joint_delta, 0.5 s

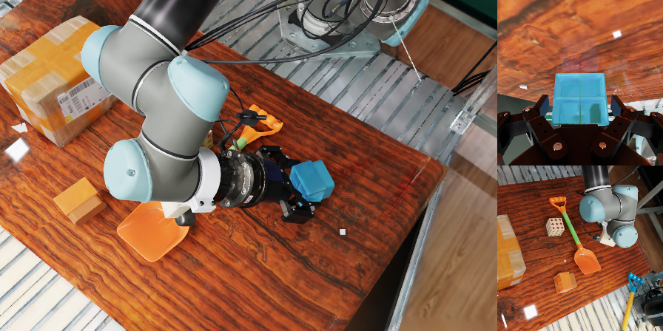R joints -1 -59 85 -70 -69 21, 414 226 34, -66 38 -65, -50 -87 0, 88. Camera 774 341 745, -40 -28 -87, -62 78 4

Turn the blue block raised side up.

R607262730143359694499
